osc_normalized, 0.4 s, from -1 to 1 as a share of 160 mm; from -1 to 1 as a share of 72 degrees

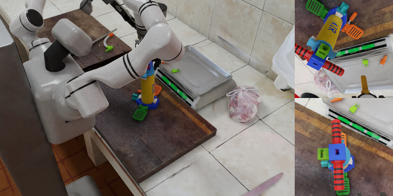R 315 -97 327, 22 13 -97, 50 -87 0, 31. L 389 117 369, 51 -42 -75, 45 87 -19, 39. Camera -221 -833 1010, 42 60 -68, 82 -58 0

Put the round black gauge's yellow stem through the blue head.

[0.000, 0.000, 0.000, 0.000, 0.000, 0.000, -0.03, -0.098, -0.327, -0.039, 0.042, -0.062, -0.211, 0.15]
